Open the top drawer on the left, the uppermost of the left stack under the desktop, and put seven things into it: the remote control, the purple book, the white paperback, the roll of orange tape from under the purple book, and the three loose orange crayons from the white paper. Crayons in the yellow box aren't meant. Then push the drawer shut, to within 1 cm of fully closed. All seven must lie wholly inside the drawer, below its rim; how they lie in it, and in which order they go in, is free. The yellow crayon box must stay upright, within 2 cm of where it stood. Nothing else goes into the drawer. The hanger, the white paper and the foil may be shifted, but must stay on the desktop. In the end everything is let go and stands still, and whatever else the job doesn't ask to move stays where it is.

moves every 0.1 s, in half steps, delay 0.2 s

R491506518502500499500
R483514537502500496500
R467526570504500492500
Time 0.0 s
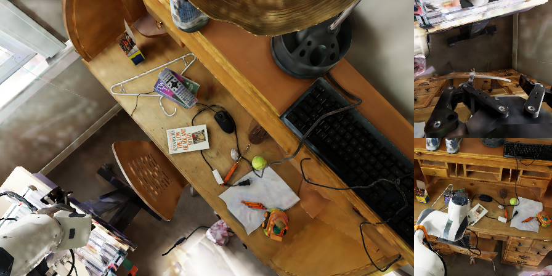C585 R407661215481598503439486578084e331562139

R454536596506500488500
R438548624507502487500
R429556642507502484500
R424562654507502484500
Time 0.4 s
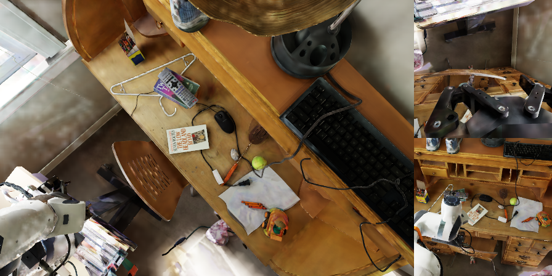C585 R403665225485599505437486576084e332562140

R421566661507502484500
R422568665509504485500
R424570667509504485500
R423568670509504485500
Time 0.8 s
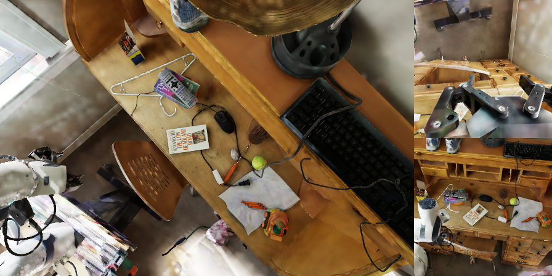C585 R392673247495599510435489575084e338559147

R422566678509502485500
R423568682509502485500
R425572684507502487500
R433580682508502488500
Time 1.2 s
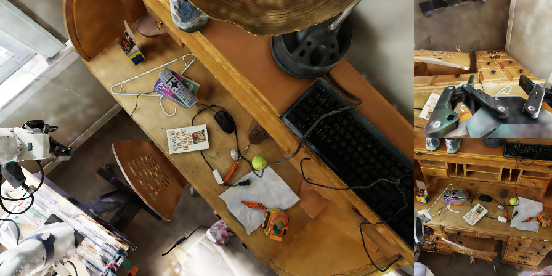C585 R378683273507599516434493574084e346556168

R458564636506504495500
R462570638509504495500
R469582646509504492494
R464600663512504486494
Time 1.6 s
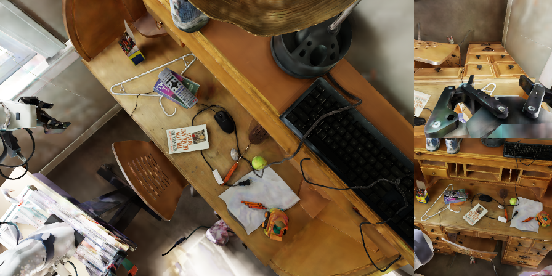C585 R368693292514597519432496574084e356559190

R467628663512504486490
R476650658510504484494
R498660641509504482489
R513660625509504482493
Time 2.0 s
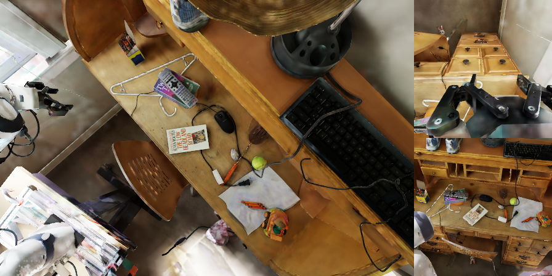C585 R363704309520595524432496573074e363567208

R524644609509502482490
R525628598509502482495
R521602586509500485493
R516582577510500487500
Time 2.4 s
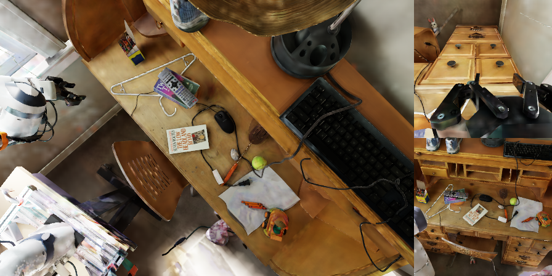C585 R364727323527593526433499574062e364584228

R513558564510500490495
R511542555508500491500
R508522542508500494500
R508510532506500495500
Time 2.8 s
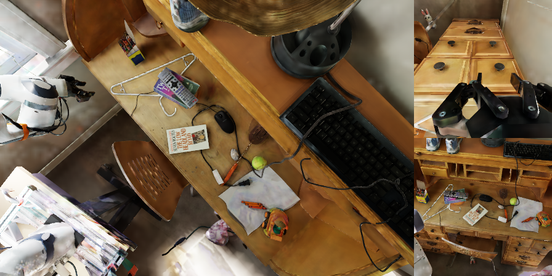C585 R365741331531591528432501574055e362597238

R507502525506500495500
R506498521505500496500
R505496516505500496500
R504496515
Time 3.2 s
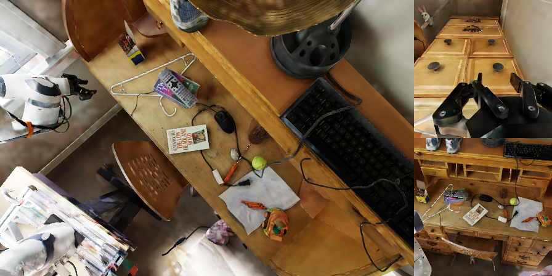C585 R366742333532590529432500574055e361600239

R503498513
R502500509
R501502504
hold
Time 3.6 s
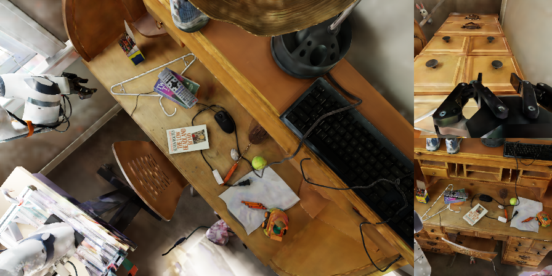C585 R366742335533589530432500574055e360600239

hold
hold
hold
hold
